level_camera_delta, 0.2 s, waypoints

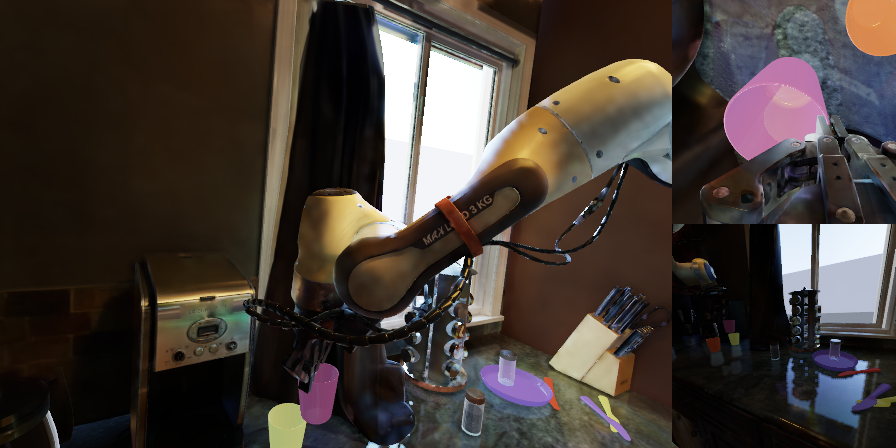R -26 333 545, -7 98 20, -51 13 -85, 3. Camera 523, 1 9 100, 100 -8 0

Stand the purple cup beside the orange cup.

R549503481501498503498
